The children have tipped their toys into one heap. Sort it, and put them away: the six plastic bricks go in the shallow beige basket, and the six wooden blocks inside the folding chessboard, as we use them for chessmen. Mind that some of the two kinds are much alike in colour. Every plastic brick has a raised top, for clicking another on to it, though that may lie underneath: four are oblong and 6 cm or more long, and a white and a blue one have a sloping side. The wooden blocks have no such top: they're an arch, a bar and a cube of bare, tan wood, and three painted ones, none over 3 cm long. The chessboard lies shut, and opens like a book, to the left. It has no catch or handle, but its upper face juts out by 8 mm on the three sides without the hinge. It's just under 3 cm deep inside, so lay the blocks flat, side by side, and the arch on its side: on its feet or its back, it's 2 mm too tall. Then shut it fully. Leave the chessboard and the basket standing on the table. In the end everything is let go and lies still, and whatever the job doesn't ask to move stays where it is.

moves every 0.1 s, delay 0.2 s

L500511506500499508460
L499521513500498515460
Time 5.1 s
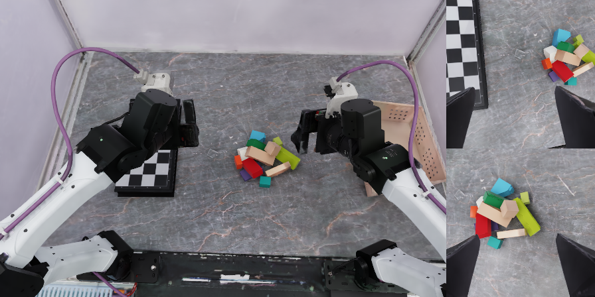C560 R548688369468554578595519526084 L472675363521560577597479490084

L498530519499498522460
L497533523501497526481
L497530526503497527486
L496526526505497527495
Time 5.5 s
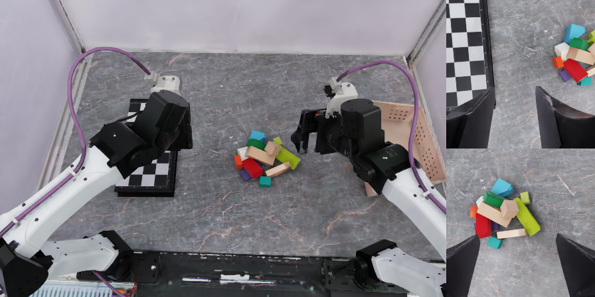C560 R548688369468554578595519526084 L473682365513565575599491491037

L495521528506497526500
L495521529506497526500
L495522528506497527500
L496521528507497527500
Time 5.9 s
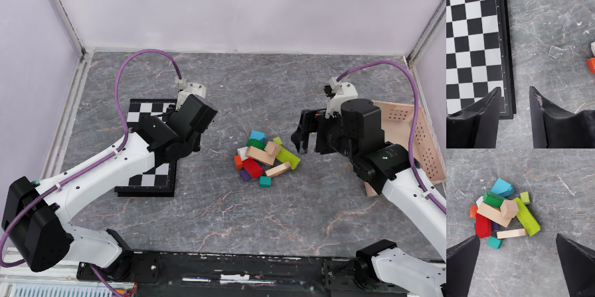C560 R548688369468554578595519526084 L473694371494568573598518491028

L497520528507497527500
L497518528507497527500
L497517529507497527500
L499513530508497526500
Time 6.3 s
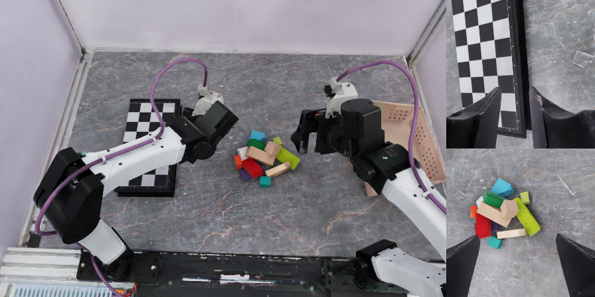C560 R548688369468554578595519526084 L472706377475564573589544491028

L501508531509498524500
L502504528509498521500
L502500524508498519500
L503493519508498513500
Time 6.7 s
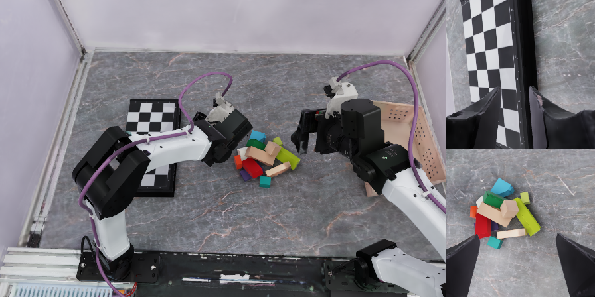C560 R548688369468554578595519526084 L471717383459556572575565492028

L503491516508499511500
L502491514507499510500
L502493514507499510500
L503495513506499510500
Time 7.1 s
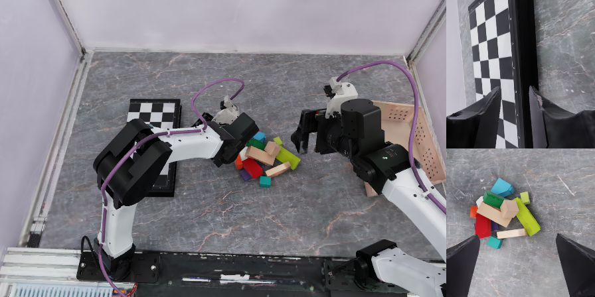C560 R548688369468554578595519526084 L471721387452549573566575493028

L502495512506499509500
L503494512506499509500
L503493513506499508500
L503492511506499507500
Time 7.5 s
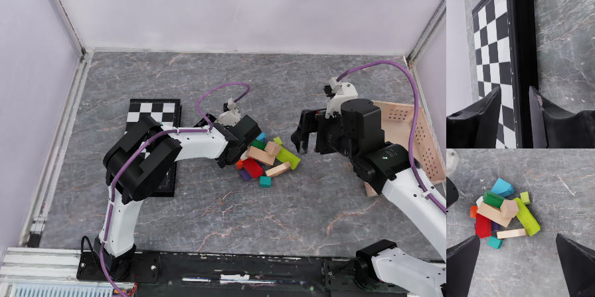C560 R548688369468554578595519526084 L471724389448545573560580493028

L502490509506499505500
L502488508506499504500
L502487507506499503500
L502487507506499502500
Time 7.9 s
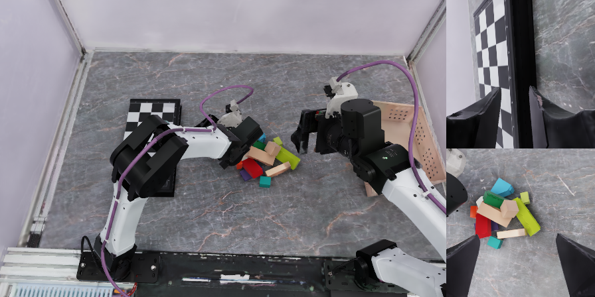C560 R548688369468554578595519526084 L472725390447542573557582494028

L502488507505499502500
L502490506505499502500
L502493504503499502500
L500497501
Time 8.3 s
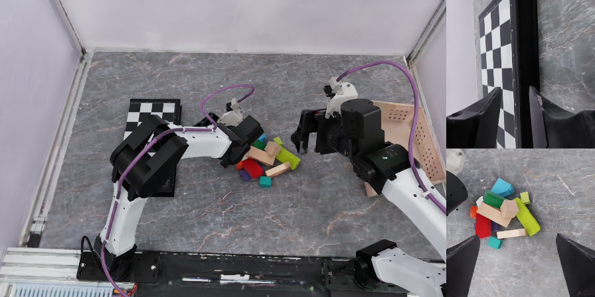C560 R548688369468554578595519526084 L472723391446540574556583496028

hold
L499501498
L499501497
L499501498
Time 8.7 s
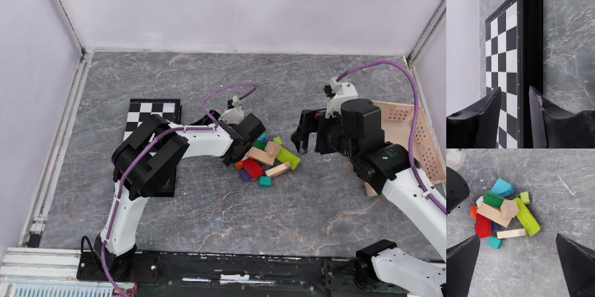C560 R548688369468554578595519526084 L472721392445537575555583499028

L499501498
L500501498
hold
hold
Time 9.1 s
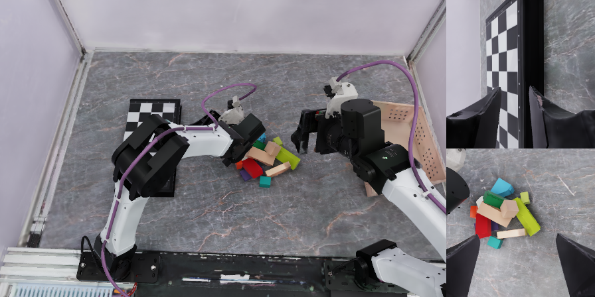C560 R548688369468554578595519526084 L472721392445537575554584499028

hold
hold
hold
L495509501500500500500
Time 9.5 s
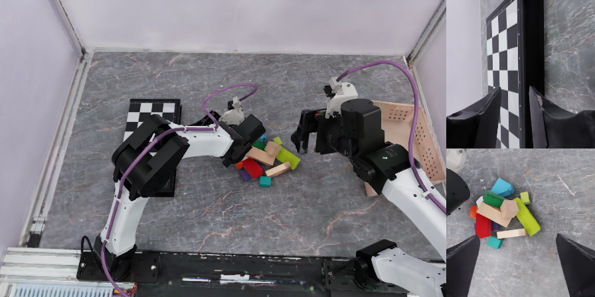C560 R548688369468554578595519526084 L472721391445537575554584498028

L490515501500499502500
L487520501500499503500
L485523500500499505500
L486517500500499505500
L484511502501499503500
L484505503
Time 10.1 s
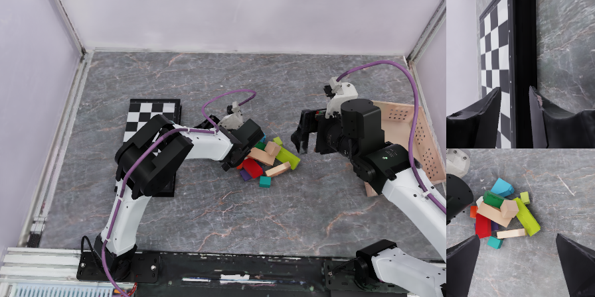C560 R548688369468554578595519526084 L471726391445537575553585497028

L482504503
L483502503
L484501503
L484500503
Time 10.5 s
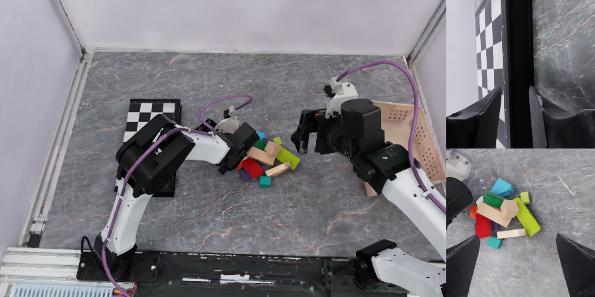C560 R548688369468554578595519526084 L468730391444536575551586497028

L487498503
L490496503
L493494503
L493494503
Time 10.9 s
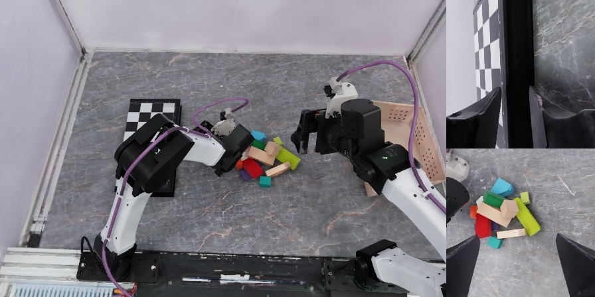C560 R548688369468554578595519526084 L466731391444536575550586497028

L493494502
L492494502
L493494501
L495494501
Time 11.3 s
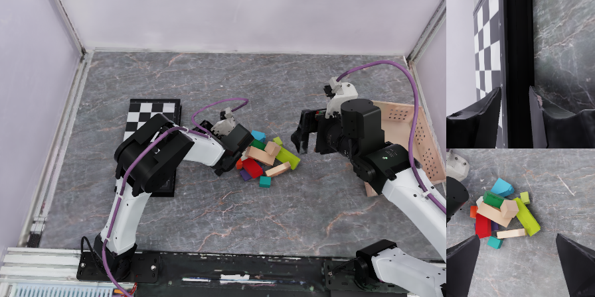C560 R548688369468554578595519526084 L466731391444535575550586497028

L500495501
L502497501
hold
hold
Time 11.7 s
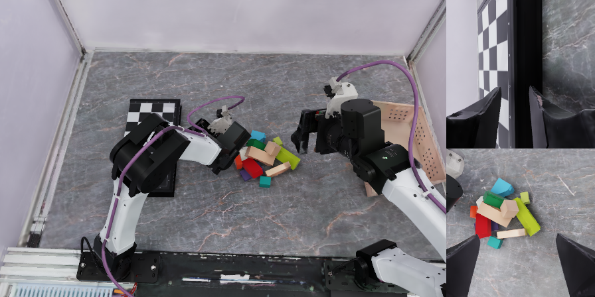C560 R548688369468554578595519526084 L464730392443535575551586499028

hold
L500500500500500501472
L498500501500500500472
L498500501500500500482
L500502501500500499493
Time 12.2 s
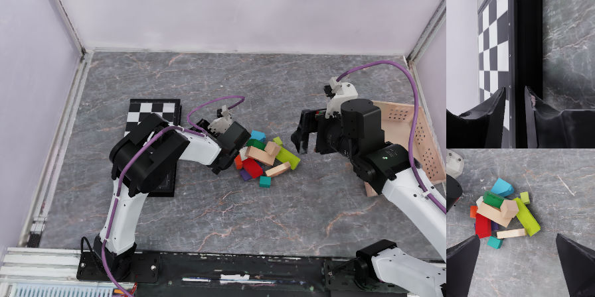C560 R548688369468554578595519526084 L464729392443534575550587499008

L499495501500500499493
L499487500500500499493
L495474500
L491461500
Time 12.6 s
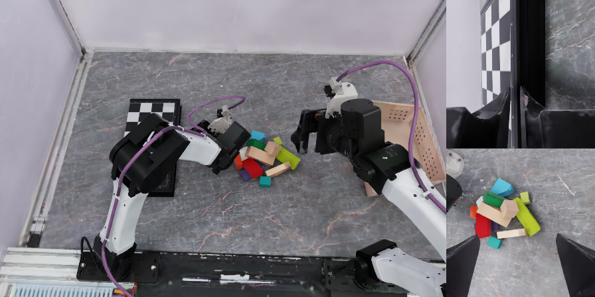C560 R548688369468554578595519526084 L463729392443534575549587499008

L482451500
L475448500
L480463500
L487480500
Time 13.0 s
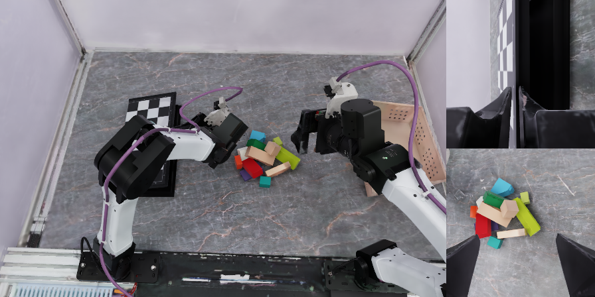C560 R548688369468554578595519526084 L461718392443534575551586499005

L495496500
L499503499
L499503499
L499503499
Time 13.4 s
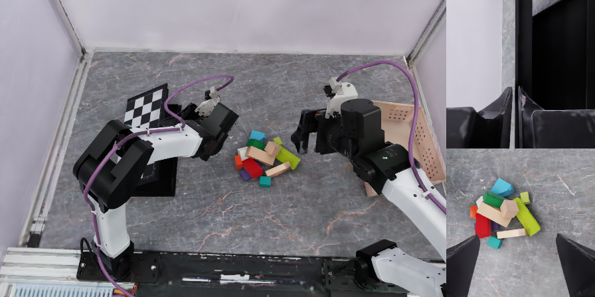C560 R548688369468554578595519526084 L457710392443534575551586500004

L499503499
L499503499
L500503499
L500503499
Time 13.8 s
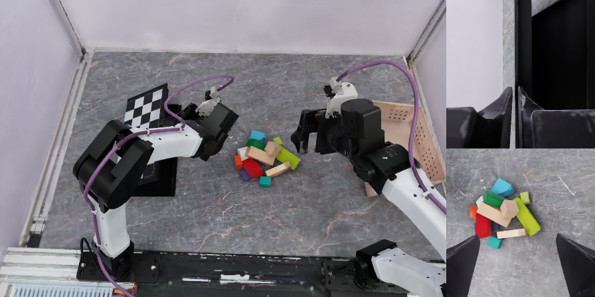C560 R548688369468554578595519526084 L457710392443534575551586499004

L499503499
L499503499
L500503499
L500502499
L500502499
L499502500
L499502499
L499502499
L500502499
L500502500
L500502500
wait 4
L495493500500499492508
L489485500500499484500
L484479499501499477500
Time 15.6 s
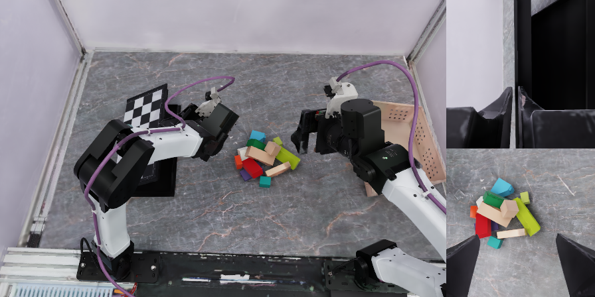C560 R548688369468554578595519526084 L457711392443534575550587499004

L480471500502499471500
L479470500503500469500
L481475500503501469500
L483479500503502469500
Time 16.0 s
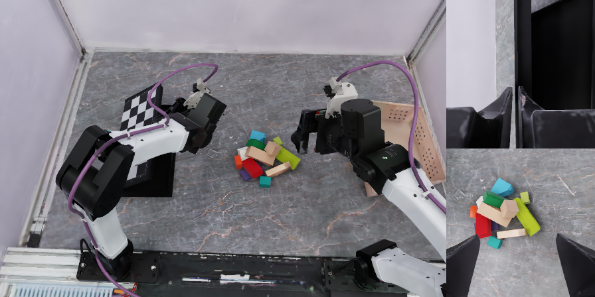C560 R548688369468554578595519526084 L450705392449546573566575499004

L483481500503502469500
L483483500503503469500
L483485500503503469500
L484487500503503469500
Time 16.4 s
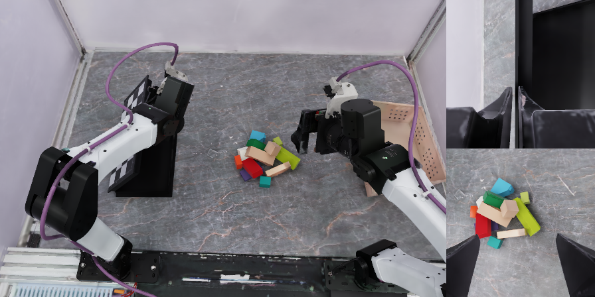C560 R548688369468554578595519526084 L442698392461557572583555501004

L485489500503503469500
L486491500503504469500
L487493500503504470508
L488495501502505470500
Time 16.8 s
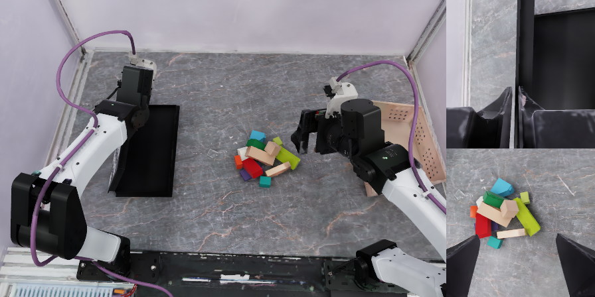C560 R548688369468554578595519526084 L434695392474563573593536502005

L490496501502506471500
L493497501501506472500
L497498501501507474500
L501499501501507477500
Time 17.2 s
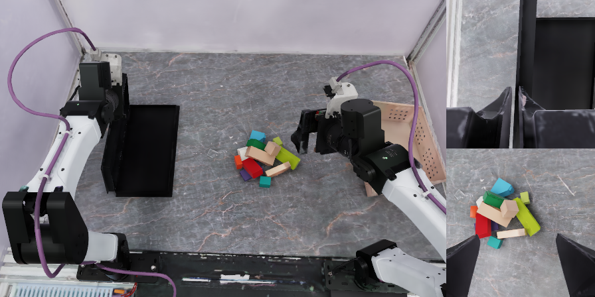C560 R548688369468554578595519526084 L424693392488567574599512505005

L505499501501507480500
L508499502501507482500
L510499502501507483500
L509499502501507484500
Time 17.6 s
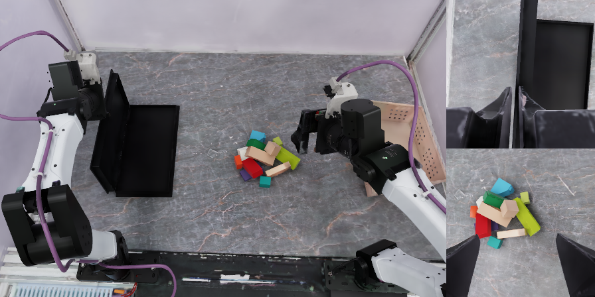C560 R548688369468554578595519526084 L418693392498567574600497506005

L509499502501506484500
L509499503501506485500
L512498503501506487500
L514498503501506490500
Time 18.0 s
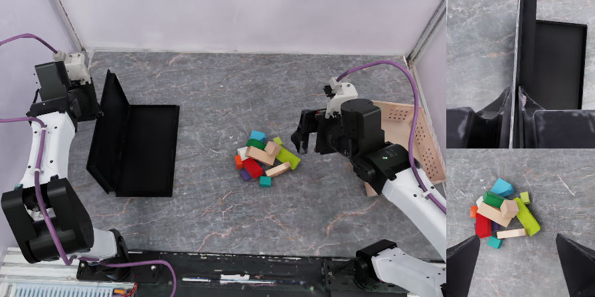C560 R548688369468554578595519526084 L415694392505567574599487505005

L516498503501506491500
L517498503501506492500
L517498503501506492500
L517498503501506492500
